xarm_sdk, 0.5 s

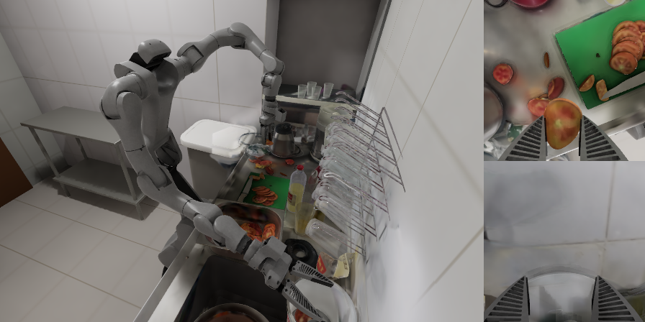R 754 -432 210, 96 -20 -20, -21 -98 1, 91. L 390 341 220, -1 0 -100, -37 -93 1, 48. Camera 656 -802 878, -28 77 -56, 94 34 0
right.set_servo_cartesian([754.4, -431.9, 209.8, 178.3, -78.3, -10.3])
right.set_gripper_position(647)
left.set_servo_cartesian([389.8, 340.6, 220.3, 179.7, 0.2, -21.9])
left.set_gripper_position(337)

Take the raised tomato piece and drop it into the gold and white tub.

right.set_servo_cartesian([727.6, -425.8, 213.5, 178.4, -78.3, -10.2])
right.set_gripper_position(654)
left.set_servo_cartesian([389.6, 340.5, 220.2, 179.7, 0.2, -21.9])
left.set_gripper_position(324)
